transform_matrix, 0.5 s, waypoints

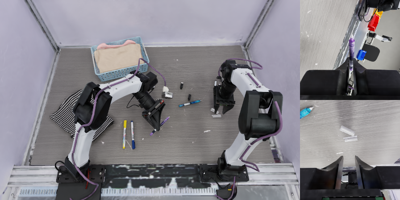R 272 -320 75, -3 1 -100, -11 -99 0, 32. L 177 -28 114, -61 -61 -50, -35 -36 86, 8. Camera -159 -9 949, 49 1 -87, 0 -100 -2
right matrix: 0.993 -0.114 -0.026 0.272 -0.114 -0.993 0.007 -0.320 -0.027 -0.004 -1.000 0.075; gripper: 0.032
left matrix: 0.713 -0.349 -0.608 0.177 -0.701 -0.364 -0.613 -0.028 -0.007 0.863 -0.505 0.114; gripper: 0.008

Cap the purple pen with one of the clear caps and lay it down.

right matrix: 0.934 0.358 -0.006 0.293 0.358 -0.934 -0.002 -0.316 -0.007 0.000 -1.000 0.081; gripper: 0.033
left matrix: 0.715 -0.349 -0.606 0.177 -0.699 -0.364 -0.615 -0.028 -0.006 0.863 -0.504 0.114; gripper: 0.000
